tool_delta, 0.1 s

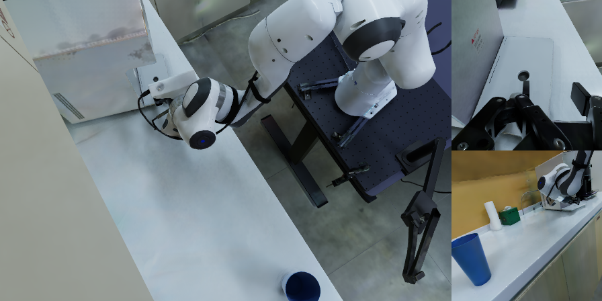R -181 1024 532, -37 55 75, 92 8 39, 54. Camera 1082, 0 96 29, 100 0 0

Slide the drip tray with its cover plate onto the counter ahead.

R510498520500500500499
